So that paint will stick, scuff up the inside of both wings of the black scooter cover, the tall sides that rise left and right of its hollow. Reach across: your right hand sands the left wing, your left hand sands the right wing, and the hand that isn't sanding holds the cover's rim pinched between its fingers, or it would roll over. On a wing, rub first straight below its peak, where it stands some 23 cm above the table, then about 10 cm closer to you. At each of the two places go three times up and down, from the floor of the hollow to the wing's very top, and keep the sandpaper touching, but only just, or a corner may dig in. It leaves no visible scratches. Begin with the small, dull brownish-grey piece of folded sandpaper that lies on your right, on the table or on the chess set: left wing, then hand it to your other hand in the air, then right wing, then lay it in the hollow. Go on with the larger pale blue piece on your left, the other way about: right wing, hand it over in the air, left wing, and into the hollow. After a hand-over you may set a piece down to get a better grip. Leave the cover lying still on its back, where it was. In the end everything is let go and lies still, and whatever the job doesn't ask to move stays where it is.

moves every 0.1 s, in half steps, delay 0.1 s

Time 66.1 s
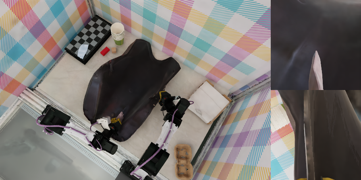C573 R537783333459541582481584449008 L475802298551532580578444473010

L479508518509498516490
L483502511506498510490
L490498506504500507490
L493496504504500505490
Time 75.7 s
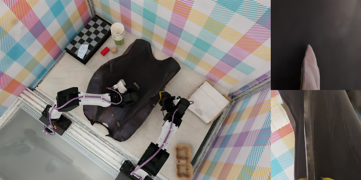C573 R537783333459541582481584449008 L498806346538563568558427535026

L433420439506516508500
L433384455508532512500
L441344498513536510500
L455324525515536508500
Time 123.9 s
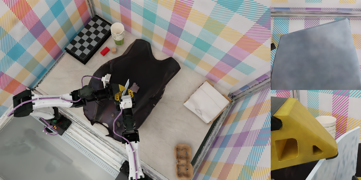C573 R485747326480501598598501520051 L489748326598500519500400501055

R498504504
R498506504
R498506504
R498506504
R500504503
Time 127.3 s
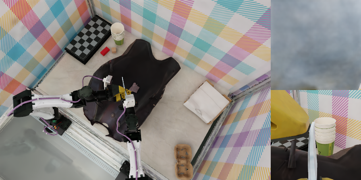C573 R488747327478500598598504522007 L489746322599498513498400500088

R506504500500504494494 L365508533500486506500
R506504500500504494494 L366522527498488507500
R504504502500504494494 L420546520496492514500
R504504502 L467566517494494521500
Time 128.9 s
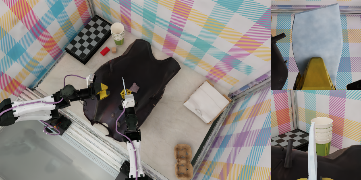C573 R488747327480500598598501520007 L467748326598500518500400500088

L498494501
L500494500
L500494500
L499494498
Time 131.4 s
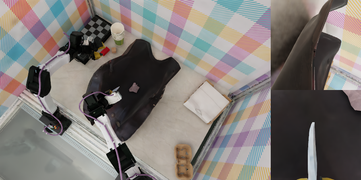C573 R468783332539562568549548427007 L454781399586548517540416536060

R539572472501526489494 L583486393488540495500
R524556488503516495494 L565474403492534494500
R513528502506510498494 L537474435495522494500
R511512504505508496493 L516474457495514494500
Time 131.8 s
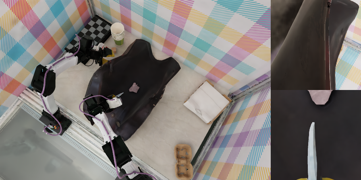C573 R471796329549563561541545421007 L467784387588548499546417533060

R513502500503508495493 L507474471495510494500
R513502497502506493493 L505474472495510494500
R512502495501506492493 L505474472495510494500
R515502496501506492493 L505474472495510494500
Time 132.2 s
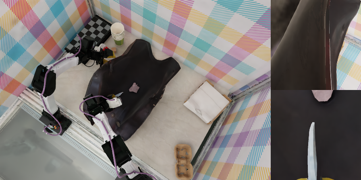C573 R471796329548562562540547421007 L468784385588548498546417532060

R513502494499506493493 L505476475496508495500
R512502495499504493493 L504478480497506497500
R508500494498502494493 L504486486
R506500495 L503494495
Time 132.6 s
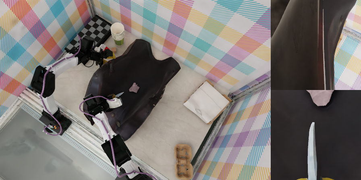C573 R472796329551560562539548421007 L468780382589546494545417532060

R505500496
R502502496 L501500504
R502502496 L501500504
R500502497 L501498504
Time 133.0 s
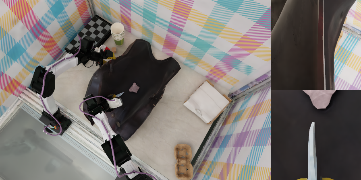C573 R472796329552560561539547421007 L468781381588546493546417533060

L501498504
L501498504
L501498504
L501500504
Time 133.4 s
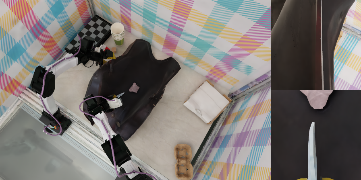C573 R472797329552560561539546421007 L468780382589546493546417532060

L500502503
L500504503
L500504503
L500504503
L500504503500500500460
L500504503500500500460
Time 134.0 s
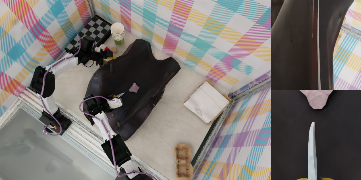C573 R472797329552560561539546420007 L468780382589546493545417532041

L500504503500500500460
L500504503500500500478
L500502503500500500491
L500504503500500500491
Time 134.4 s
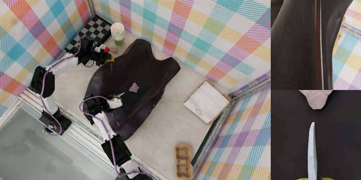C573 R472797329552560561539546420007 L468780382589546493545417532009

L500504503500500500491
L500504503
L500504503
L500504503
L500504500
L500504500
L500504500
L500504500
L500504500
R487482509515498511493 L500504500
R475464516530496519493 L500504500
R453452534535496523493 L500504500
R435442547535494523493 L500504500
R435392544538494526493 L500504500
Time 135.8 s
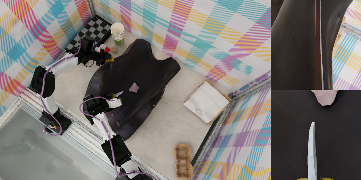C573 R470795331549558565538553424007 L468780382589546493545417532009

R445356537540494526493
R461354522538496526493 L500504500
R462344517539494527493 L500504500
R457332518543492529493 L500504500
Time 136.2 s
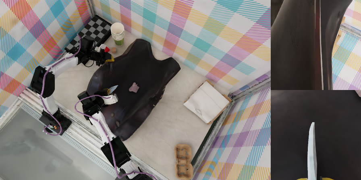C573 R463783336544553573535564432007 L468780382589545493545417532009

R459338519543490526493 L500504500
R464360520540490526493
R467374520539492524493
R470402515536492524493
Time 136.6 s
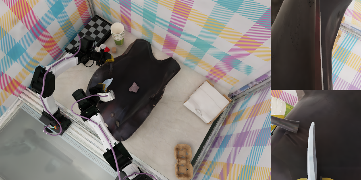C573 R458766339537545581530577443007 L468780382589545493545416532009

R469418510535492523493
R465432517527492516493
R460444524520492512493
R480466514503494500493
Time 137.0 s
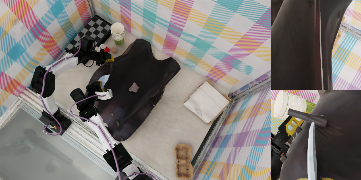C573 R454760342533539586525584452007 L468780382589545493545416532009

R501492504489496491493
R523548483473500481493
R534590469465502477493
R535610470468502480493
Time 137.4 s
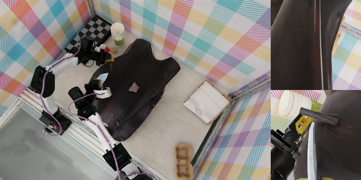C573 R454758342534541585527582450007 L468780382589545493545416532009

R538626473471504485493
R539634475473504486493
R542650472470504486493
R551680467459504480494
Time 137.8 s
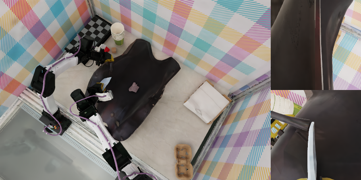C573 R456765340537542583528580447007 L468780382589545493545416532009

R560708462447502472494
R559692455441500474494
R547626450452498483494
R544570452463500487494 L502498496
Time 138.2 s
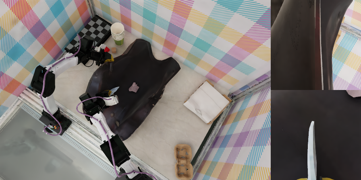C573 R466793334547555569537559428007 L468780382589545493545416532009

R549558453464502486494 L502498496
R525518471487498498494 L502498496
R498478491511494509494 L502498496
R465458517523492517494 L502498496
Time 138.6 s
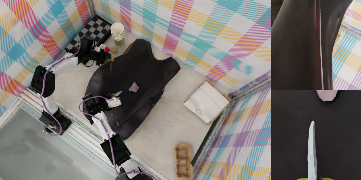C573 R470798331549560563538550423007 L468780382589545493545416532009

R438430545532494522494 L502498496
R441380545539494524494 L502498496
R449340536543496523494 L502498496
R463342521541496523494
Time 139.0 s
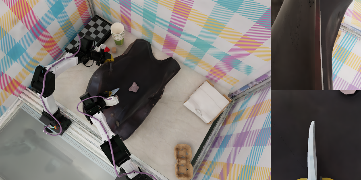C573 R465791335545557569537559428007 L468780383589545493545416532009

R465330517542496525494 L502498496
R463328518543494526494 L502500496
R467338520542494522494 L502498496
R471362519539494522494 L502498496
